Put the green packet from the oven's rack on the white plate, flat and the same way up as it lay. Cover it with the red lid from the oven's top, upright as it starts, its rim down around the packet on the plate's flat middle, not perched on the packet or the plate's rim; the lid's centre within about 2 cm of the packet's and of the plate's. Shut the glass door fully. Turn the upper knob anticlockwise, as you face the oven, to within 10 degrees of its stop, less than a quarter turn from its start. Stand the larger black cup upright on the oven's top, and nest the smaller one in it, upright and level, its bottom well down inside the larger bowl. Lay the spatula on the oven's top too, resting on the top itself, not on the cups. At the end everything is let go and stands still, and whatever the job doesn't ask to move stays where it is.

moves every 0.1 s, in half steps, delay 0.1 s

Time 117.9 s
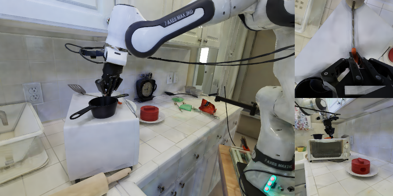C518 R457553398475596514548500588014e589466376

R511500497500500500520
R511496497500500500520
R511496497500500500512
R509498498
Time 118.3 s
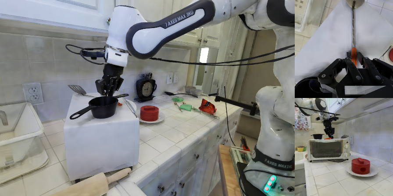C518 R458553397475596513548500588034e590466376

R506500499
hold
hold
hold
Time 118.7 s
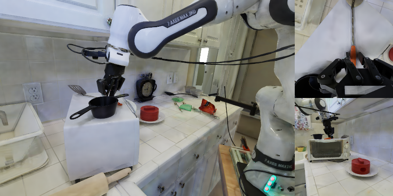C518 R459553397475596513548500588034e591465376

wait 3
R500478500
R505456497
R510420494500502500540
R516390492500502498540
R540386487501502496540
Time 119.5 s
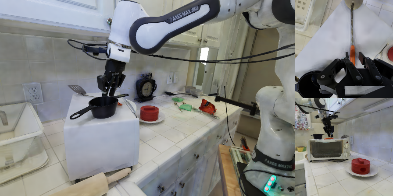C518 R459546397473596513548501588046e595464375

R561396484501500496540
R567430485501500496533
R564462489501500496524
R558488491503500497515
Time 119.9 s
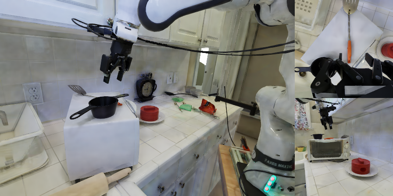C518 R466532395473595512548502588081e602461375

R549500493503502497506
R540502495
R534500496
R530498497
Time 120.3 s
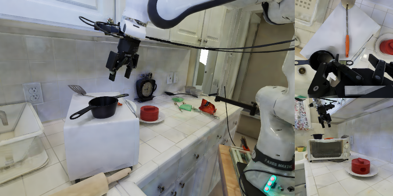C518 R472532394474596513548502588088e608459375

R530496497
R528494496
R521494497
R515494497
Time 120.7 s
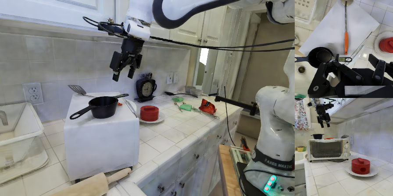C518 R475532393474596513548501588088e611459375

R510496500
R506498499
R504498501
hold
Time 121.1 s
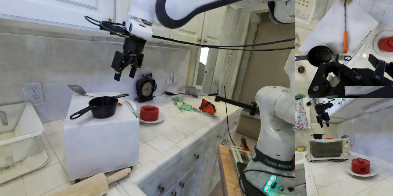C518 R476531393474596514548501588088e612459375

hold
R503500503
hold
hold
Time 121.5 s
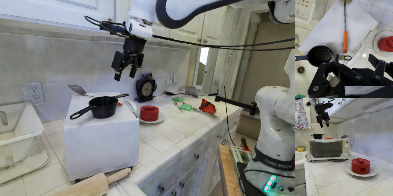C518 R476531393474596514548500587088e612459375

hold
hold
hold
hold
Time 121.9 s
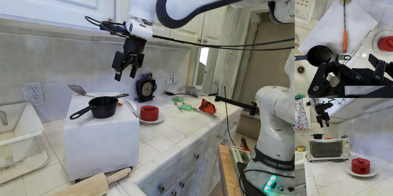C518 R476531393474596514549500587088e612459375

hold
hold
hold
hold
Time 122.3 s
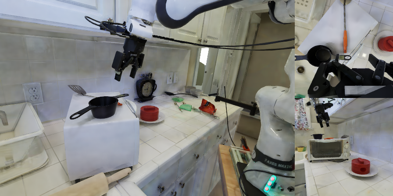C518 R476531393474596514548500587088e612459375

hold
hold
hold
hold
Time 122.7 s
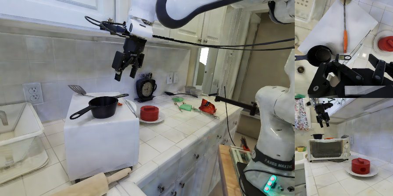C518 R476531393474596514549500587088e612459375

hold
hold
hold
hold
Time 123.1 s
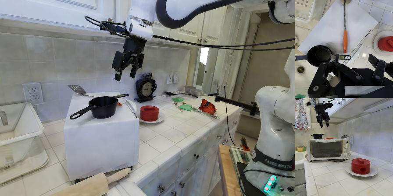C518 R476531393474596514548500587088e612459375

done
